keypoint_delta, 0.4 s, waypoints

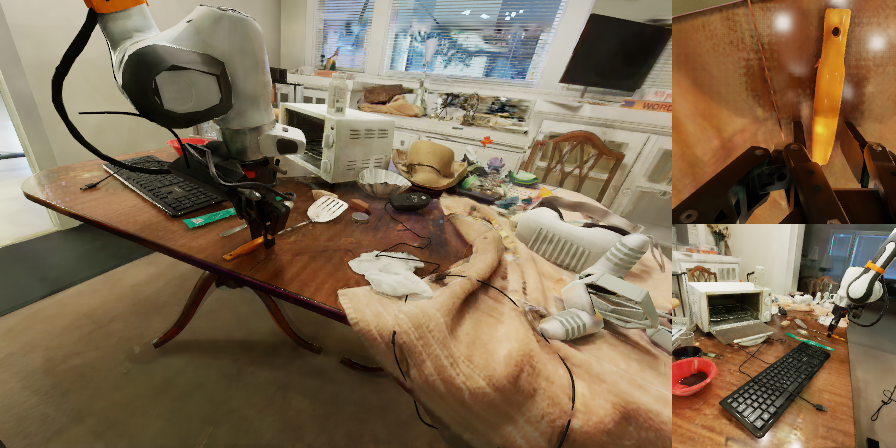R -114 280 467, 7 99 11, -81 -1 58, 32. Camera 294, 4 45 89, 100 -9 0

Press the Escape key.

R500499500505500494492500504
